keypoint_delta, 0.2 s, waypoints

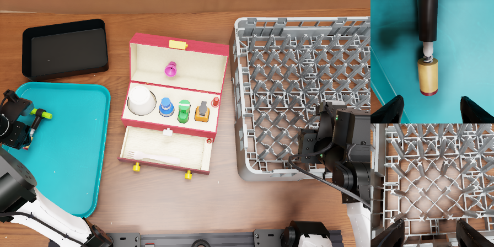R 297 692 211, 2 83 55, 100 0 -4, 41. L -463 840 250, 1 100 -1, 95 -2 -31, 48. Camera 907, 1 94 33, 100 -1 0

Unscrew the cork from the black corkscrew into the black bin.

R500500500495500500504500500 L498508503495499497504499496
